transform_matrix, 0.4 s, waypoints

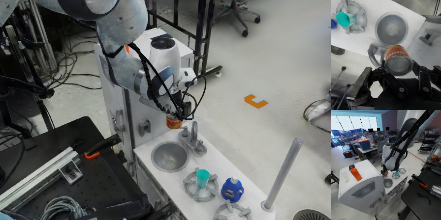R 621 242 220, 20 9 -98, -42 91 0, 65. Camera 190 -365 924, 40 62 -67, 84 -54 0
matrix: -0.887 -0.418 0.195 0.621 -0.408 0.909 0.087 0.242 -0.214 -0.002 -0.977 0.220; gripper: 0.065

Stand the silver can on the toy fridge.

matrix: -0.858 -0.483 0.176 0.617 -0.473 0.876 0.097 0.267 -0.202 0.000 -0.979 0.414; gripper: 0.025
